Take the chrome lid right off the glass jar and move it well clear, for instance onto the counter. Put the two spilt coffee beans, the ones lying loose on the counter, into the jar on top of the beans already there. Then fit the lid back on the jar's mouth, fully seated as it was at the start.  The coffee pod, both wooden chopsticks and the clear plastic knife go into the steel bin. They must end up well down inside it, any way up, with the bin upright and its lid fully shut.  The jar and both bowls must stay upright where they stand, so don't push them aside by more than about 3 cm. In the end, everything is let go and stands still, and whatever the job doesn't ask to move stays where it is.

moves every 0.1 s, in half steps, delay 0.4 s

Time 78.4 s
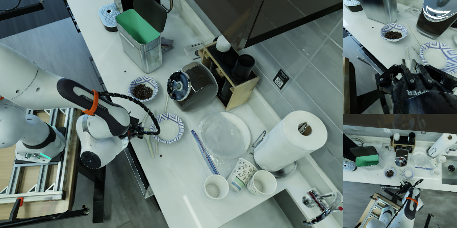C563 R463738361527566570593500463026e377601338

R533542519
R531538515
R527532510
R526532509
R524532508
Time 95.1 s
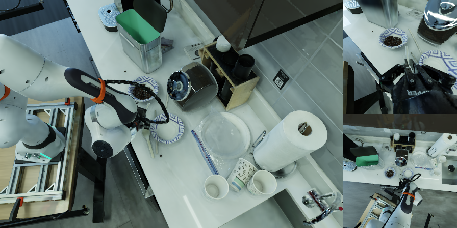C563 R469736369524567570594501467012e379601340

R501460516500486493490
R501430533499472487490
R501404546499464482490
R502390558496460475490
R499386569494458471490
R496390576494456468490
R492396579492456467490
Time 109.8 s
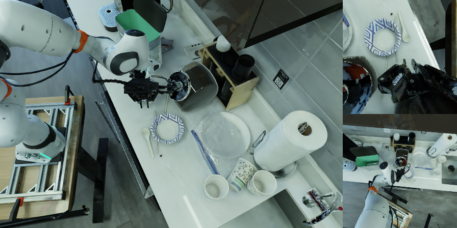C563 R471734377503595468400502497022e383603352

R536522509504492498500
R535516510504494498500
R532512511505494496500
R531510512505496496500
R531508512505496496500
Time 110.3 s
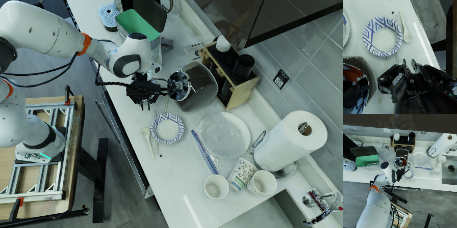C563 R472737376503594467400501495022e385604353

R529508511505496496500
R525508510504496498500
R517508507
R508506506
R504502505
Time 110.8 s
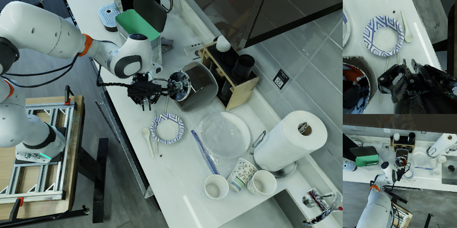C563 R474737376504595468400502494022e387604353

R499498504
R496496502
R496496499
R497498498
R495498496
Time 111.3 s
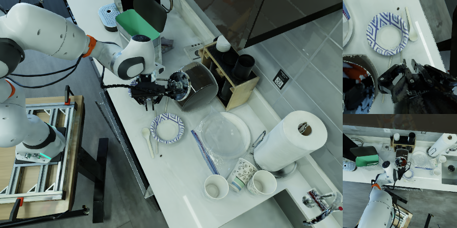C563 R477739377504595469400502492022e389605353

R497498498
R496498499
R496498499
R496498499
R505508496
R513520492
R523532489
R529540491
R529540494
R528538498
R524534500
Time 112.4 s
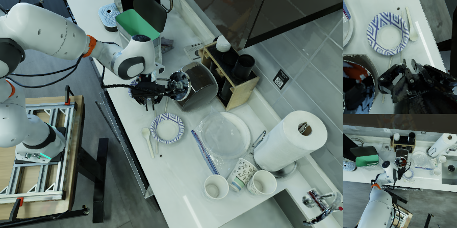C563 R477740376504595469400502492022e390606354

R520532503
R518524503
R515524503
R515524503
R513522502
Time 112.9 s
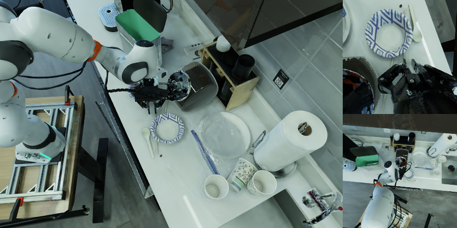C563 R479745375504595468400501492022e394608354

R513522502
R513522502
R513518502
R513516502
R512514504
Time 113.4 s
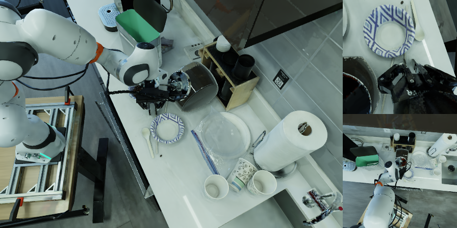C563 R480747375504595468400501491022e396609355

R510514503
R510514503
R510512503
R510512503
R500500500500500500500
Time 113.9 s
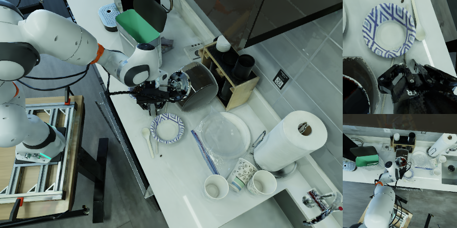C563 R480748375504595468400501491022e396609355

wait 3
R500502500
R500504500
R500504500
R500504500
R500504500500500500478
R500504500500500500478
R498504499500500500482
R500506500500500500491
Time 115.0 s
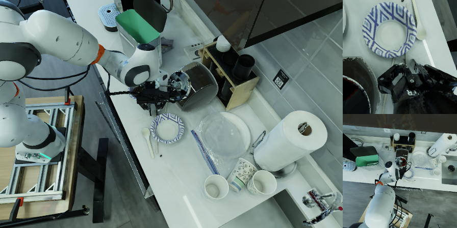C563 R480749375504595469400502492022e397609355

R499504502
R499504502
R499504502
R499504502
R499504502
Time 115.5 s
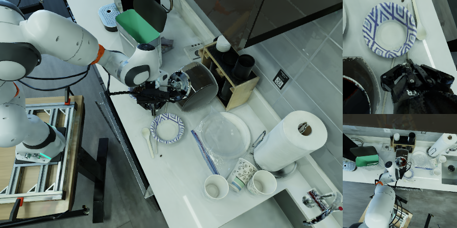C563 R480749375504595468400502491003e397609355

R499504502
R499504502
R494496501
R490490500500498500497
R481482499500494500497
R471474499500490500497
R460464498502486501497
R448456497502484501497
R442440495502480501497
R440428494500480500497
R445422494501480498497
R450420493500484500497
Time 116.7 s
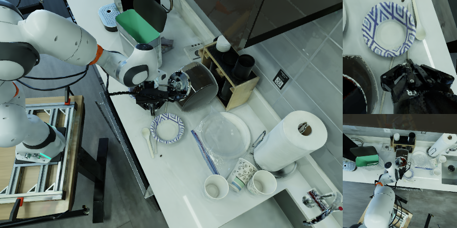C563 R478748375505595468401502488003e394608355

R460436493500488500497
R469452492499492502497
R473466493500494503497
R476472492
R479474495
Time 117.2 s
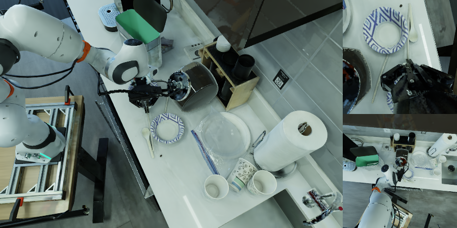C563 R472740376510595470402503479003e386604352

R481474496
R482476497
R485480497
R490488497
R494496498
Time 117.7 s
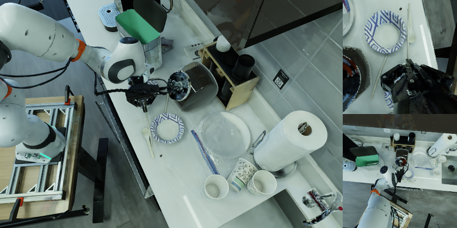C563 R471738375510595470403503477003e382603351

hold
R502506501
R504506501
R504504501
R504504501
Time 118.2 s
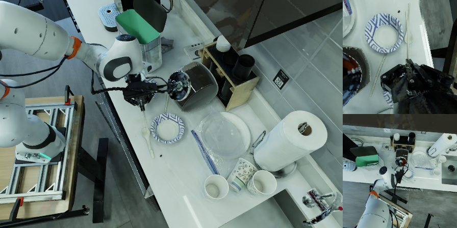C563 R468735375510595470403502476003e378601350

R504504501
R504504501
R504504501
R506504502
R505502504
R505502504
R505500504
R504500501
hold
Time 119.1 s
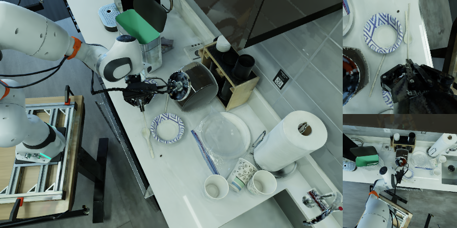C563 R468736374509595470403502477003e379602350

hold
hold
hold
R500490507500508500497
R499480512502516501497
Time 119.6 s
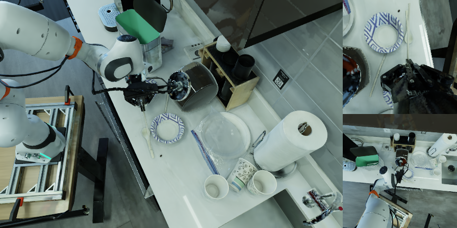C563 R469736375509595470403502478003e379602351

R498464523504530501497
R498450530504538501497
R499440539507546500497
R500434544509552501497
R499432549512554501497
R498432550512556501497
R498434550513556502497
R498436550513556502497
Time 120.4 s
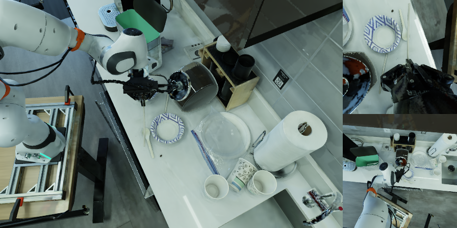C563 R470729380501596474400501499003e379602351

R499438552513556502497
R499440552513556502497
R498440553513556502497
R500442554513556502497
R501442553512556504497
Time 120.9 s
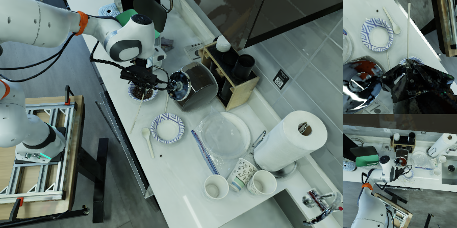C563 R471718390493599485405498532003e379602351

R501442553514556505497
R501442553514556505497
R501442553514558505497
R499444552514558505497
R499444552514556505497
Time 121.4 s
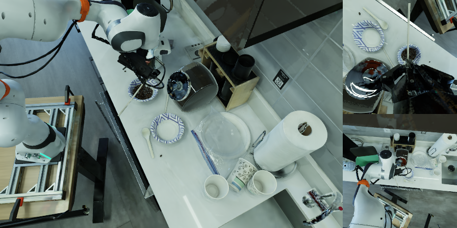C563 R473709400488599498421492561003e379602351

R498442550512556504497
R498442550512556504497
R499442552513556502497
R501442553515558503497
R504444552513558502497
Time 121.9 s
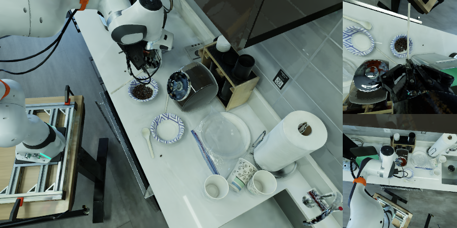C563 R475700411488598513447482583003e378602351

R508446553514558501497
R510446554514558501497
R509446556514560501497
R509448556512560501497
R509448556512560501497
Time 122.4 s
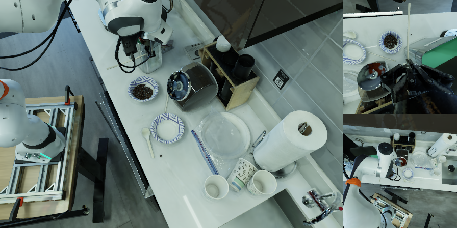C563 R476689421492596526478473594003e376601351

R509450559510560500497
R509452559510560500497
R508456558508560496497
R508462558503560492497
R504476552495556484497
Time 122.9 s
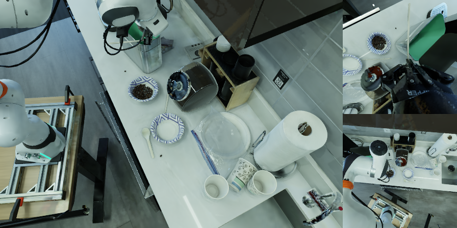C563 R478679434502594535514465592003e373600351

R499486552487554478497
R491504546478546472497
R485518541473538466497
R478536536468528462497
R475550534465520462497
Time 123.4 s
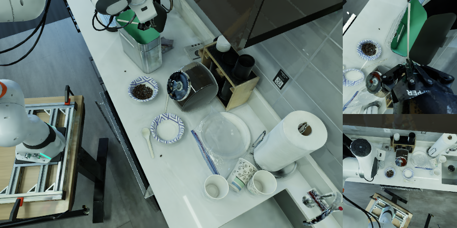C563 R479674445517593533540463584003e372600353

R473558530464512461497
R472564529463508463497
R474566523464504468497
R476564520467502471497
R487544511475502480497
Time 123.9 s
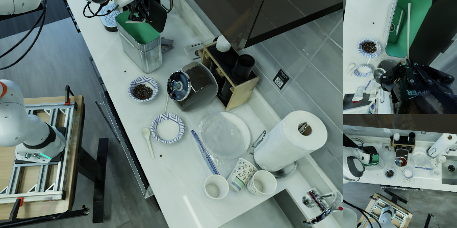C563 R475679453541591509547470583003e372601356

R496538509481502481497
R501530508485502484497
R503524510486502485497
R503524512488502486497
R503520512489500487497
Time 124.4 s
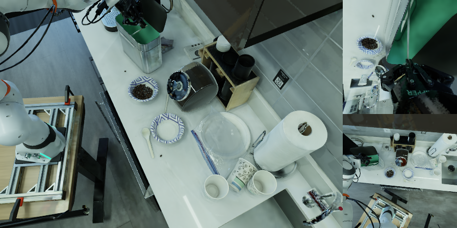C563 R469690457554584492543480588003e376603362

R505518511491500489497
R504512508494500491497
R504510508494502491497
R504510508495502489497
R504506508494502491497
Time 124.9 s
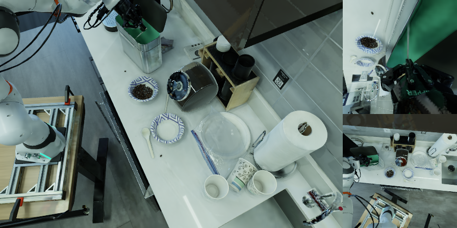C563 R469696458559580487542483589003e379605365

R502508507494500491497
R504506508494500491497
R504504505496500492497
R504500505496500492497
R503498502498500493497
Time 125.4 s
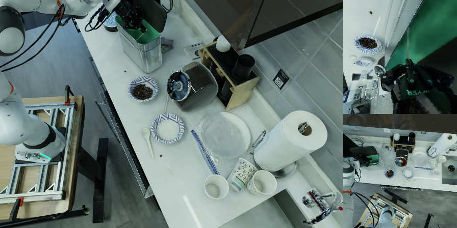C563 R469698459560579486542484589003e381606367

R503496502498500493497
R503496502498500493514
R503496502498500493511
R502498501498502493508
hold
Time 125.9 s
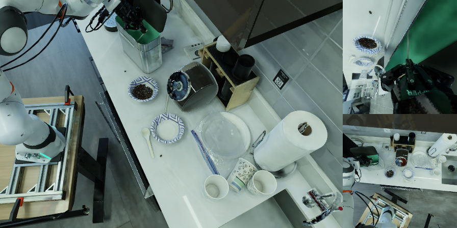C563 R470699459561578485542485590004e382606367

hold
hold
R504500498
hold
hold
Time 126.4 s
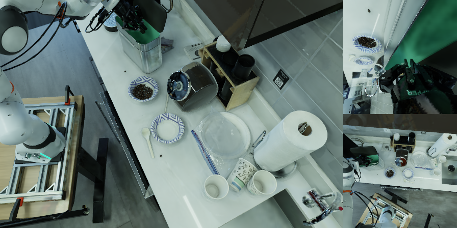C563 R469699460563576484542484590013e382606368

hold
hold
hold
hold
hold
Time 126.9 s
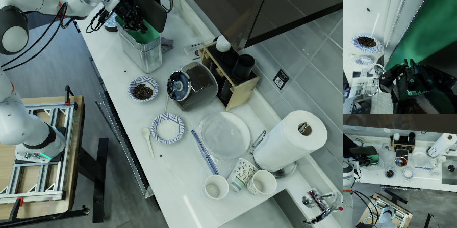C563 R470698460563576484542484589013e381606367

R499482492502500504500
R497464483505502506500
R500442466513510512500
R502426450521518518500
R512426439529526521500
R519436437535530520500
R525454442537530520500
R528470448539532518500
R531484454540532517500
R532490456541534515500
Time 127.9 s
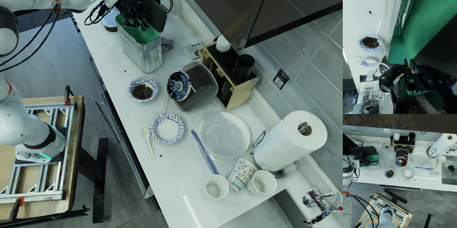C563 R473688453555582485556478580013e378604363

R532496459541536515500
R533498462544538515500
R533504465542540513500
R535508469542542513500
R536514472542542513500
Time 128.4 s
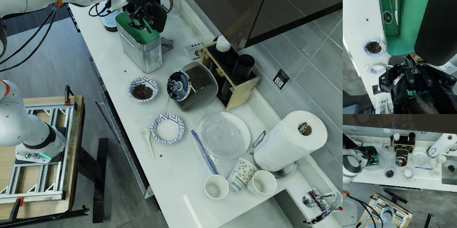C563 R481684444544590492574469559013e376602359

R538520475542542513500
R543528479541544515500
R545536483541544515500
R547540487540544517511
R550540489540546517511
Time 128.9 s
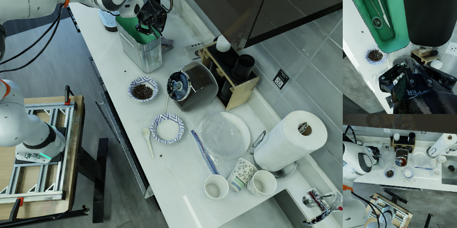C563 R489685437535594503589466531013e378602357

R553540492537546517508
R556538494536548519500
R560536499531548522500
R565534503528548526500
R567532507519548529500
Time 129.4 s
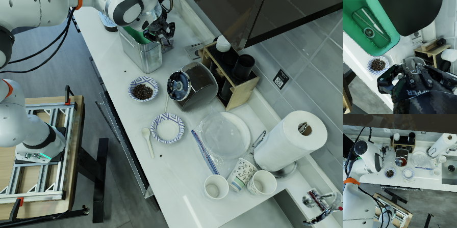C563 R496693433527595513596473499025e384604356

R566532508511546533500
R561530515497542535500
R556528521487540535500
R548528530473530530500
R544532532464522523500
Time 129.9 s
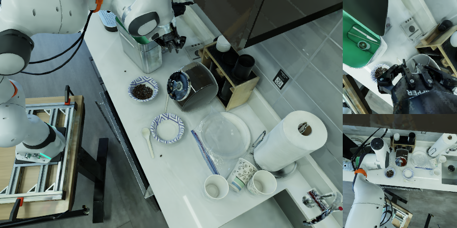C563 R506700430518597517594488469025e395610359

R531544535458508514500
R523552536457498508500
R516564529468488506500
R510568520478482506500
R511570505492480507500e518546533
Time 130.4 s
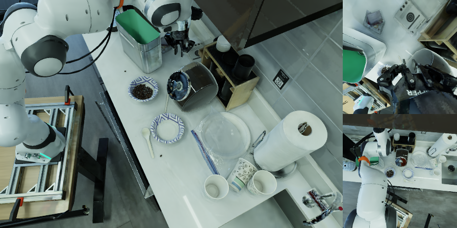C563 R511707433501600498589498455025e409622368

R508568493499478509500e511526515
R502566487504480508500
R496566492511484508500
R484566488511492508500
R474562481510500507500
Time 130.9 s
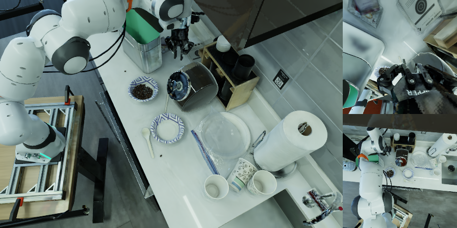C563 R510721436498598480594495465025e416635379

R476544485510502507500
R473530483508508506500
R471516482506512505500
R471510482505516504500
R470506483506516502500
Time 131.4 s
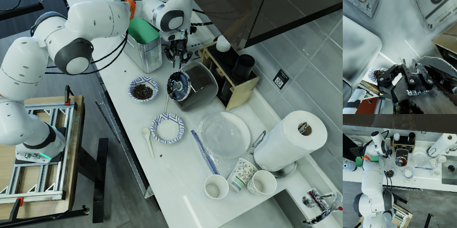C563 R508734433495597478596498470025e416637380

R473502486506514502500
R474498488506514502500e475468497
R474496488507514500500e474468498
R474494491506514499500
R473494490506514499500
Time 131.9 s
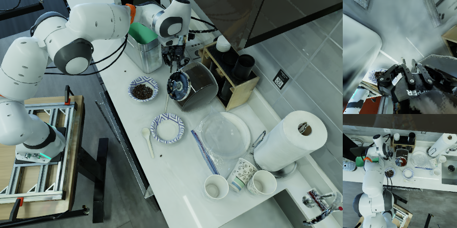C563 R504738430492597476594499465025e416636380

R478494493507512500500
R482494494507510500500
R487494498510508500500
R488492499510506500500
R489492502510506500500
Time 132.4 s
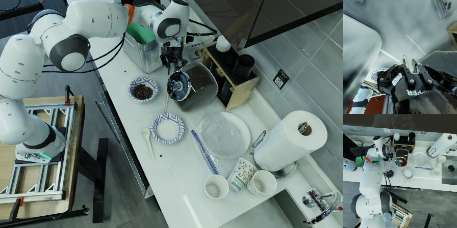C563 R501739428491596474592498460025e414635381

R490492503510506500500
R490492500507504500500
R491496499
R494500498
R496504499
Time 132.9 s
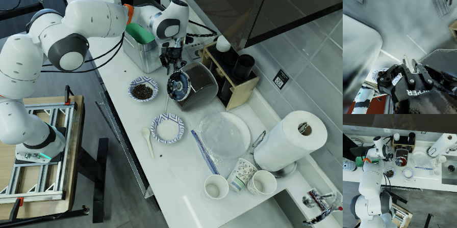C563 R501738428490597476591499458025e413633380

R500504500
R503504500
R504502501
R504500501
R504500501
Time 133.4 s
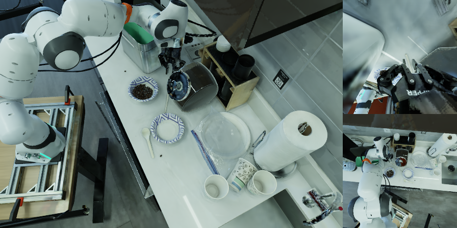C563 R499738427490597478590499457025e412631379

R504500501
R503500502
R505500504
R505500504
R501514496500500500506
R498526489500500500506
R496540482
R492548477
R493540480
R492536484e495502511
R494530488e491502516
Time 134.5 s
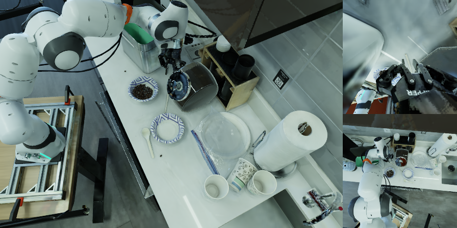C563 R500739426490597478590499457031e412631379

R495526494
R495526496
R496526499
R497522498
R497520498
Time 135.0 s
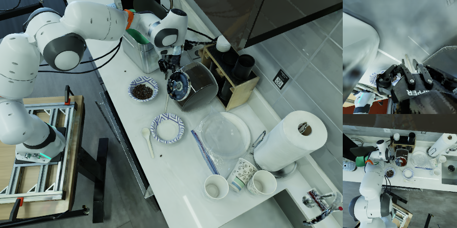C563 R499745423490597478589500455031e413632379

R497518498
R497518500e490506520
R497518500e489506522
R497516500
R497514500
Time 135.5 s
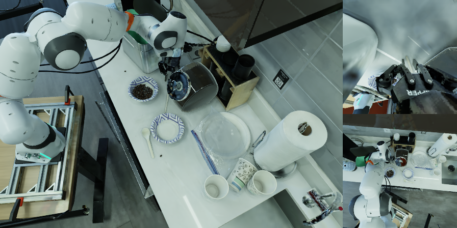C563 R499748423490597478589499455031e413633380

R497510500
R498510499
R497510498
R497510498
R497510498
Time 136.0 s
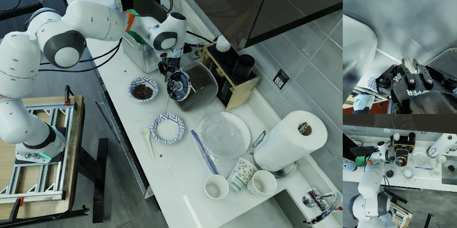C563 R499749423490597478589499455031e412633382

R497510498
R497510498
R497510498
R497510498
R497510498
